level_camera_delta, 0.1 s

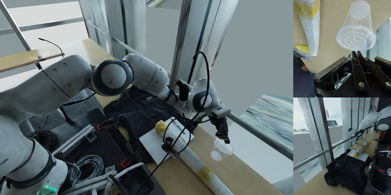R 409 641 351, 44 74 -51, 57 21 79, 6. Camera 804, 0 69 72, 100 0 0

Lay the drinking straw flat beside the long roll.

R501473505500500500501
